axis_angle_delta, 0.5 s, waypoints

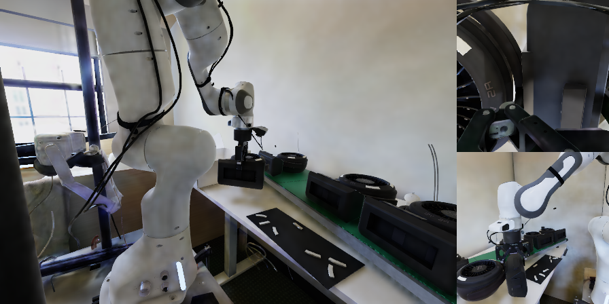R 361 212 162, 0 1 -100, -72 -70 -1, 78. Camera -75 -438 381, 48 85 -20, 87 -49 1

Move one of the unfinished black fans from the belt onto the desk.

position: -0.3 0.3 -5.7; rotation: 0.46 -0.79 0.40 1.6; gripper: 6.4
